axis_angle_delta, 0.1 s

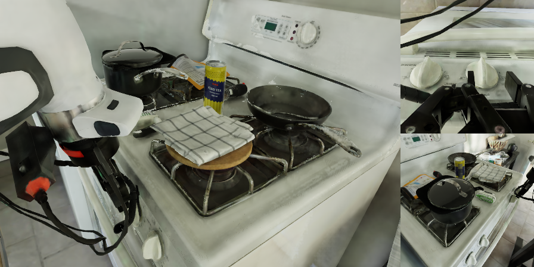R 333 -22 -9, 18 0 -98, 6 100 1, 44. Camera 228 -377 351, 54 65 -53, 79 -62 4

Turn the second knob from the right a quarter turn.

position: 0.2 -0.2 -2.3; rotation: -0.40 0.91 -0.06 0.8; gripper: 4.4
